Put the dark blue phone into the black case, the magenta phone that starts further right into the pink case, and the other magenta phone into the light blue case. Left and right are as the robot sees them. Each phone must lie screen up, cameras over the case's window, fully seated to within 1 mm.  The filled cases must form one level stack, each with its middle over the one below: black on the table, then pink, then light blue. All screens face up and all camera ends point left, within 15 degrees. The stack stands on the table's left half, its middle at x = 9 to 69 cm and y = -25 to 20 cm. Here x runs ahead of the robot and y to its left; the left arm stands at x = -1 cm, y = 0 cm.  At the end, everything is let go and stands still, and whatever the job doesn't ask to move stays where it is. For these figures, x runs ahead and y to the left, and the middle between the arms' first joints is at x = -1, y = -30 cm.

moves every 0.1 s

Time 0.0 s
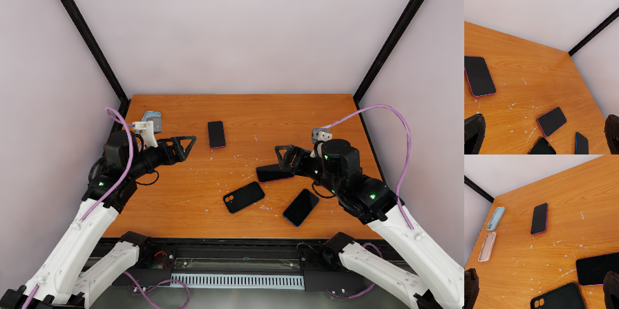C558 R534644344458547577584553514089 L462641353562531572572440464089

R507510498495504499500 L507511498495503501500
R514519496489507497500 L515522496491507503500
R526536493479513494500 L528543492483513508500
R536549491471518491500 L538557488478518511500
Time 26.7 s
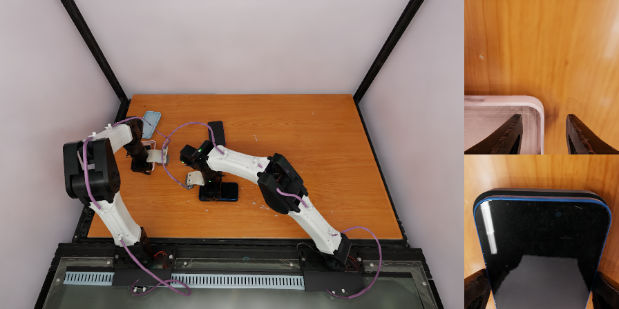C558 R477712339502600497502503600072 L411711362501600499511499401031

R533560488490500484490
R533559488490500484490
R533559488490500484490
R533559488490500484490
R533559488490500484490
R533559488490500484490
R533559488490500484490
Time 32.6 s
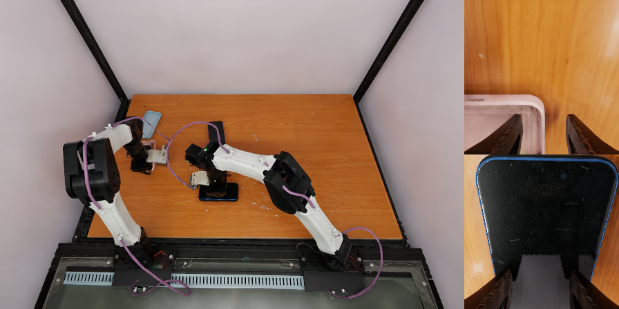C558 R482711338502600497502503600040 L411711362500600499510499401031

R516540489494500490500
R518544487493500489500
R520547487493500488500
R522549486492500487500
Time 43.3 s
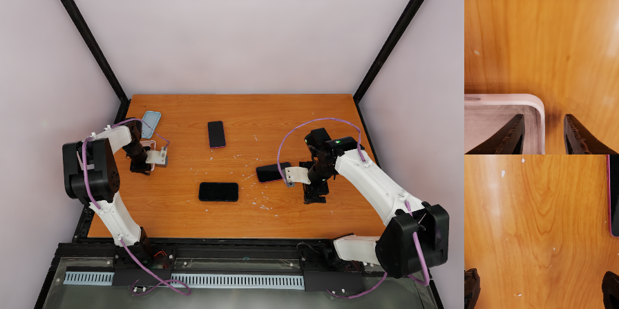C558 R555688329486599500502500600087 L410712362500600500509500400028

hold
hold
hold
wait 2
L500500500500500500472
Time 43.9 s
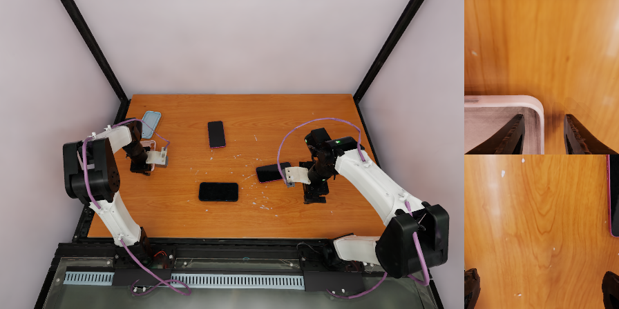C558 R555688329486599500502500600087 L410713362500600499509499400022

L500500500500500500472
L500500500500500500485
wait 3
L500495500
L500490500
L500482500
L500474501
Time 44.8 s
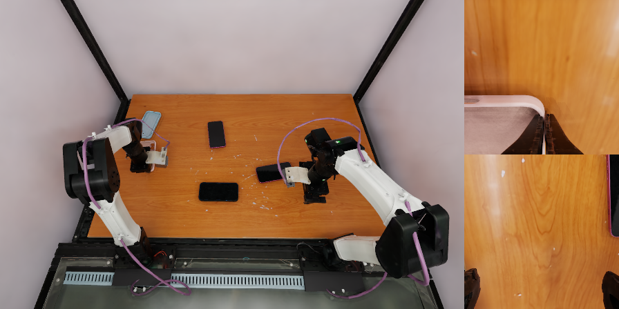C558 R555688329486599500502500600087 L410713361500600499509499400001

L511466499501494500500
L522459499502488500500
L545462494503477501500
L564466491504469501500
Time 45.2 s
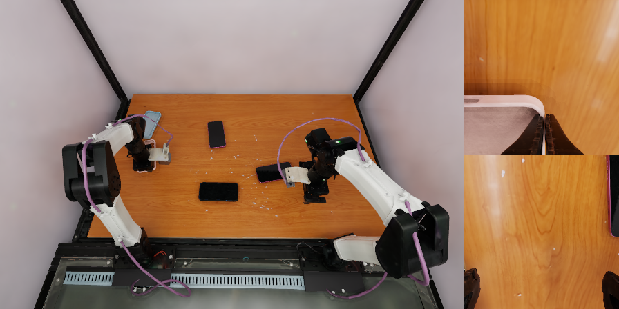C558 R555688329486599500502500600087 L417706360500600498520498402001

L578475486503460501500
L582484480502452500500
L581490477501447500500
L581491478501444500500
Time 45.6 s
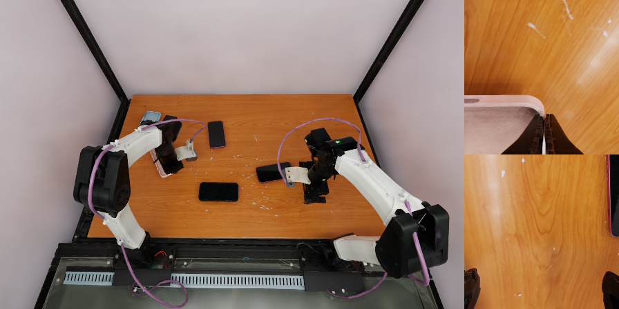C558 R555688329486599500502500600087 L443703355498600499552500415001

L581490480502442500500
L581489481502442500500
L578490486502443500500
L576491489502446500500
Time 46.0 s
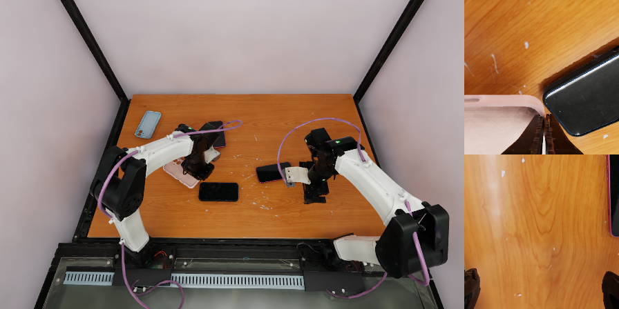C558 R555688329486599500502500600087 L469703348497600499584502446001

L567493490502451500500
L560494490502455499500
L549495492502463499500
L542497494501469499500
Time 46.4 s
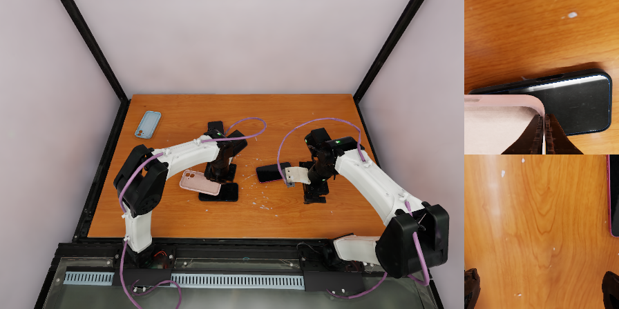C558 R555688329486599500502500600087 L487704345497600499598503480001

L532499497501479500500
L525502499501486500500
L516499500501492500500
L510496501502496499500
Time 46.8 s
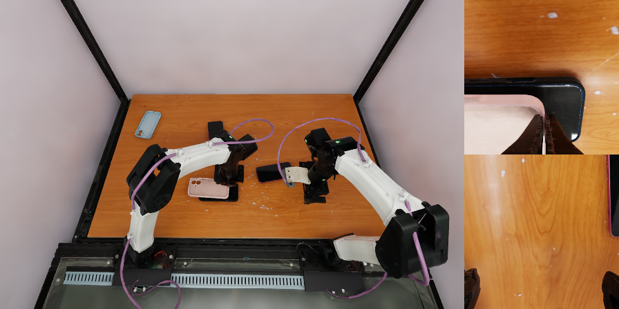C558 R555688329486599500502500600087 L493706344496600498600504494001

L508492503502498498500
L508491503503499498500
L508491503503499498500
L507491503503500498500
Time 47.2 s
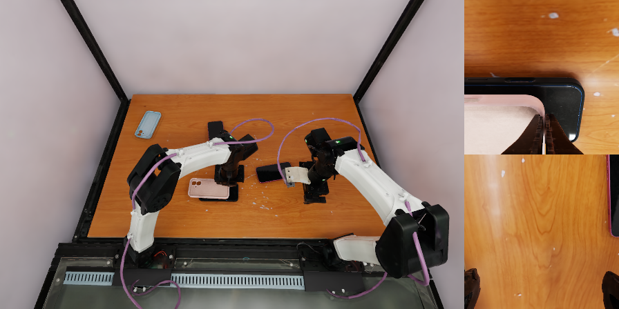C558 R555688329486599500502500600087 L493706344496600498600504496001

L507491503
L505493502
L503494501
L501496500
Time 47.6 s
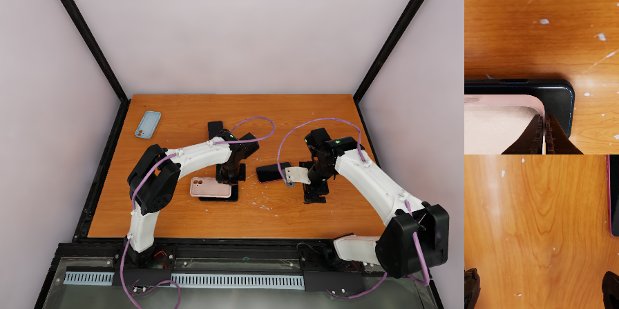C558 R555688329486599500502500600087 L494705344497600499600503496001

L500497500
L499497501
L499497500
L499497500
L499497500
L499497500
L499497500
L499498501
hold
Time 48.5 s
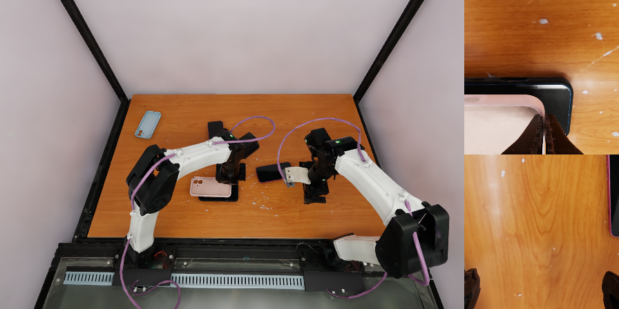C558 R555688329486599500502500600087 L495704344498600500600502496001

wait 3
L505503499
L510504499499499500500
L516505499
L520508499499498501500
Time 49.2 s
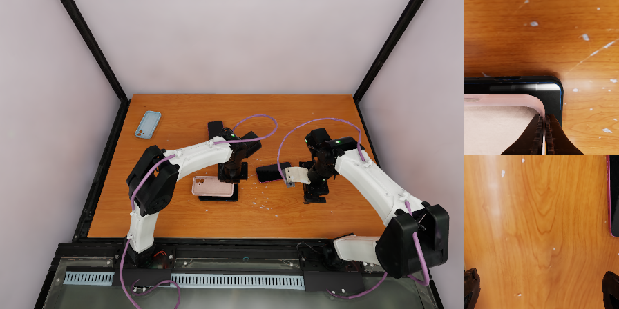C558 R555688329486599500502500600087 L498702345500600502600500495001

L516513498498497502500
L511518496496497503500
L504519497496497503500
L502519498497498503500
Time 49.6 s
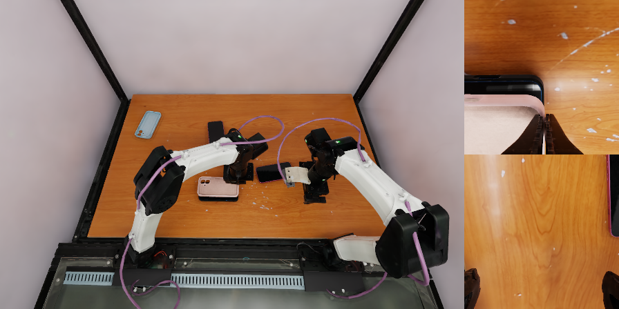C558 R555688329486599500502500600087 L501703344500600502600500496001

L501519499497499502500
L501521499497499502500
L500521499497499503500
L500522498497499503500
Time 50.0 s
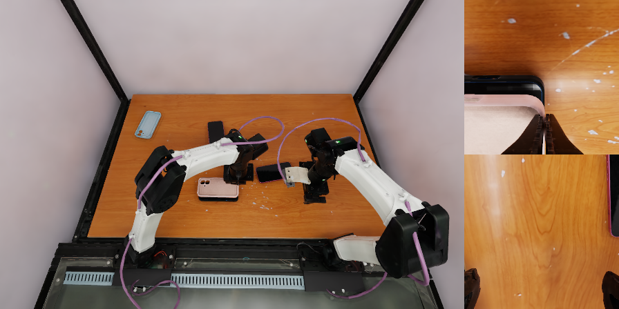C558 R555688329486599500502500600087 L501704344499600501600501496001

L500520498498499502500
L500519499
L500518499
L499518498498499502500
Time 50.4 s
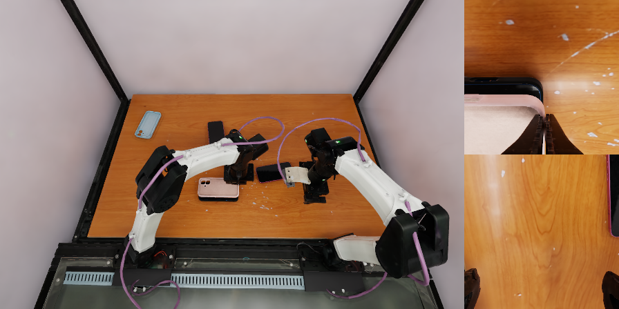C558 R555688329486599500502500600087 L502704344499600501600501496001

L498518498497499502500
L498518498497499502500
L498517498497499502500
L499513497498500502500
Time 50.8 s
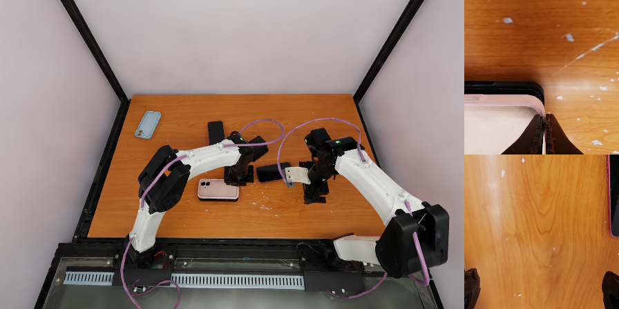C558 R555688329486599500502500600087 L501708344497600500600503497001

L500506498
hold
hold
hold
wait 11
